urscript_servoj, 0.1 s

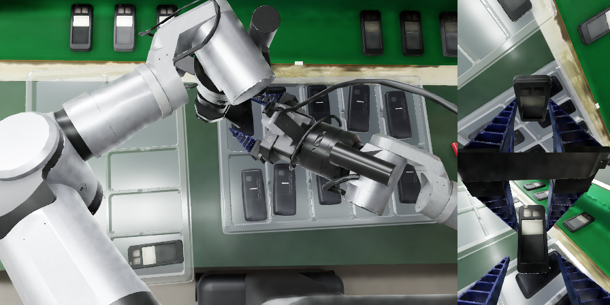R joints -30 -24 59 -93 -14 21 -79, 368 122 82, 48 76 -44, 86 -50 8, 73. L joints -56 49 -56 -97 61 83 -28, 390 166 102, 11 3 -99, 87 -49 8, 47. Camera 144 196 862, 18 -6 -98, -1 -100 6
servoj([-0.5174, -0.4272, 1.0296, -1.6230, -0.2423, 0.3710, -1.3841]) # right
rq_move(75) # right
servoj([-0.9822, 0.8606, -0.9754, -1.6999, 1.0626, 1.4510, -0.4941]) # left
rq_move(140) # left

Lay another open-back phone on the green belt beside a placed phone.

servoj([-0.5160, -0.4262, 1.0298, -1.6256, -0.2420, 0.3703, -1.3840]) # right
rq_move(82) # right
rq_move(168) # left
